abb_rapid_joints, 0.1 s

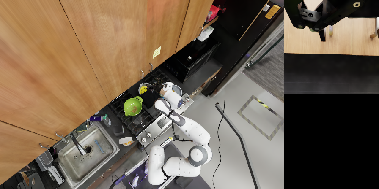R joints 44 -56 -79 -138 -1 179 -61, 527 -371 668, 95 3 -31, 3 -100 2, 89. Camera 30 103 1817, 34 -27 -90, -62 -79 0
MoveAbsJ [44.4,-56.2,-78.6,-137.6,-0.6,178.8,-60.7], vmax, fine, tool0;
g_MoveTo 89.0;

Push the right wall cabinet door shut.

MoveAbsJ [39.4,-58.1,-75.8,-140.8,-0.7,176.7,-60.5], vmax, fine, tool0;
g_MoveTo 89.4;
